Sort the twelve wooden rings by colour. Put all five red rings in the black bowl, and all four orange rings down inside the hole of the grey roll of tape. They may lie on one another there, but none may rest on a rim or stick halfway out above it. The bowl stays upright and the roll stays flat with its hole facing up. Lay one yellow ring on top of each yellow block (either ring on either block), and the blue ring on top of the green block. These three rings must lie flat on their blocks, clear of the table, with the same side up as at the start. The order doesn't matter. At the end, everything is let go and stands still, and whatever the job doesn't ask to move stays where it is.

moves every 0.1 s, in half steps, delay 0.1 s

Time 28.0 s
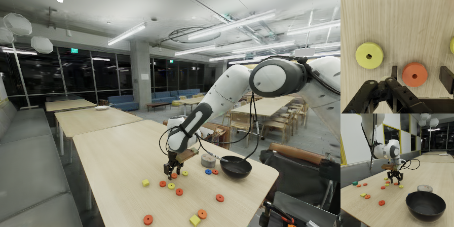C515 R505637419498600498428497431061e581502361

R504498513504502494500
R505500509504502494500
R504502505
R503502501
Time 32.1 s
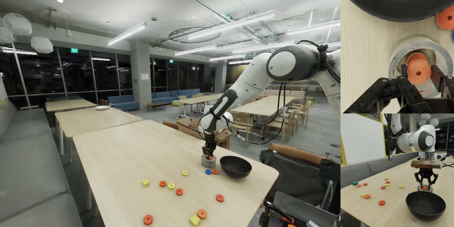C515 R563627451502600500427501432036e604490367

R496502495
R499500496
hold
hold
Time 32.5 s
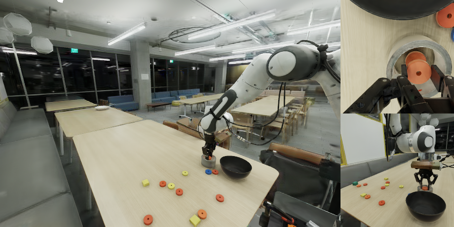C515 R562628451500600500428500431036e604490367

R501496497
R501496497
R501496497
R501496497
R502496499
R502496499
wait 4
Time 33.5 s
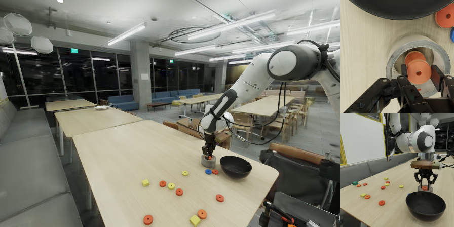C515 R562627451500600500428500431036e604490366

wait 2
R500500500500500500514
R500500500500500500506
R500480500500500500506
R500462500
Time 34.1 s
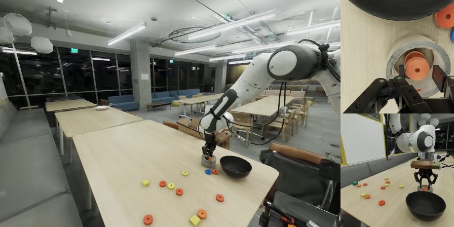C515 R562627451500600500427500431041e604489366

R476438479
R454420457
R414428419497500499519
R381442390497502497519
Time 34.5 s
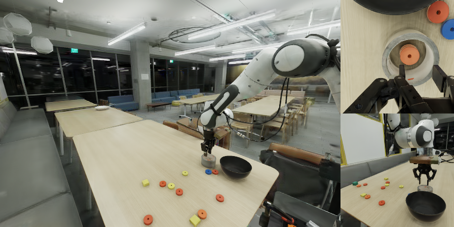C515 R556618448498600501428499430044e604486361

R364468371498504494516
R359490368498504494507
R364510373500504494500
R369524382501502491500
